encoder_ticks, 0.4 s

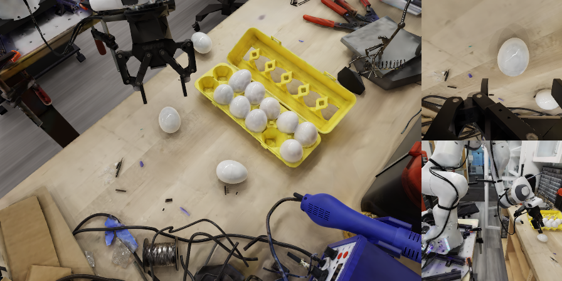R joints 70 35 -61 -144 -24 186 79, 553 35 82, 46 -32 -83, 57 82 0, 75. Camera 843 -155 554, -30 34 -89, 74 67 1
2848,2445,1351,407,1777,4164,2952,75

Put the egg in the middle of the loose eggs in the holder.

2771,2507,1419,439,1784,4209,2966,76
